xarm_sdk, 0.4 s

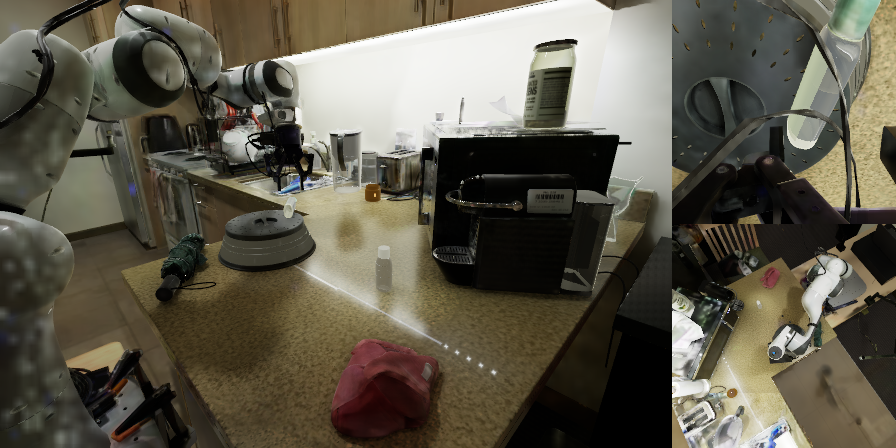R 609 247 158, -22 -27 -94, 89 -46 -8, 59. Camera 90 -526 379, 62 70 -34, 74 -67 -4
arm.set_servo_cartesian([608.6, 246.9, 157.9, -175.3, 20.0, 64.2])
arm.set_gripper_position(567)

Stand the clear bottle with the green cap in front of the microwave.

arm.set_servo_cartesian([615.9, 261.6, 149.4, -179.7, 22.2, 46.7])
arm.set_gripper_position(561)
